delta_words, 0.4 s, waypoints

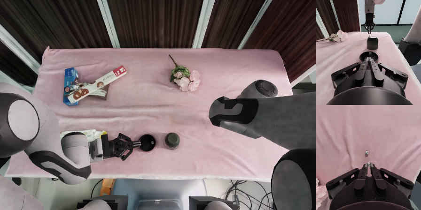R 306 799 263, -4 100 0, 6 0 -100, 9. L -114 826 166, 92 33 22, 23 1 -97, 4. Camera 855, -2 91 41, 100 2 0

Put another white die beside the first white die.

R right 9 down 28 away 9 cw 1 tipright 2 close 9 L left 3 down 6 near 4 tipnear 1 close 1
